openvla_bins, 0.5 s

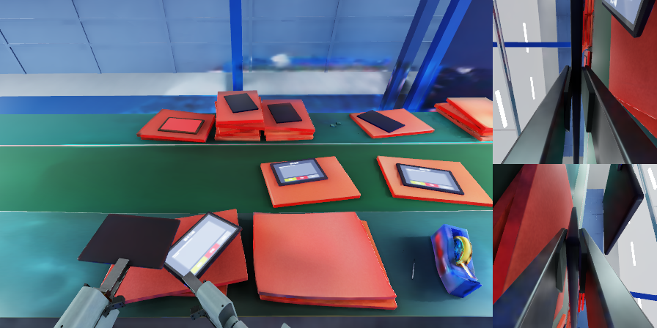R -166 337 684, -72 -31 62, -13 -82 -56, 10. L -341 280 649, 16 -63 76, 1 77 64, 9. Base. Camera 807, -1 -77 -64

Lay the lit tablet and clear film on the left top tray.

109 130 132 127 126 123 0 128 128 128 128 128 128 0 128 128 128
